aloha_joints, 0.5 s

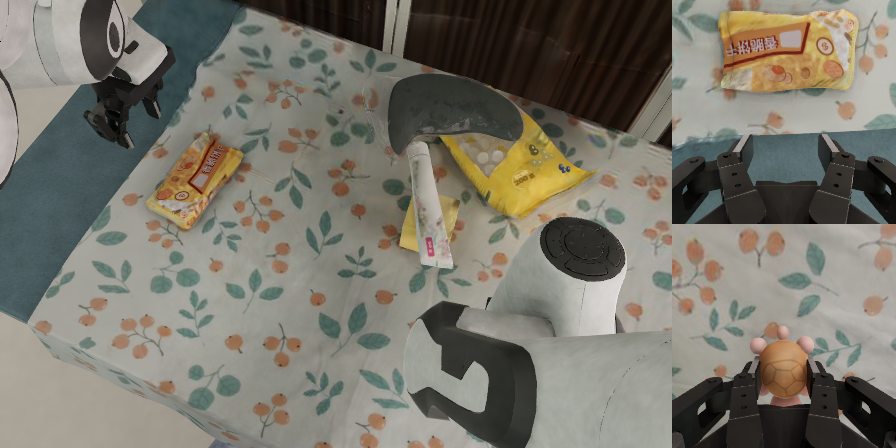R joints 12 7 3 -150 1 155 33, 411 -139 73, -3 0 -100, -90 -44 3, 36. L joints 12 27 11 -115 -10 140 80, 558 472 88, -1 -4 -100, -100 9 0, 58. Camera 123 -48 865, 45 19 -87, 40 -92 0
[0.204, 0.467, 0.190, -2.007, -0.176, 2.439, 1.388, 0.68, 0.214, 0.116, 0.045, -2.620, 0.010, 2.706, 0.577, 0.43]

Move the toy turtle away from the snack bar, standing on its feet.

[0.207, 0.482, 0.188, -2.006, -0.181, 2.455, 1.393, 0.68, 0.092, 0.145, -0.083, -2.725, 0.050, 2.868, 0.748, 0.00]
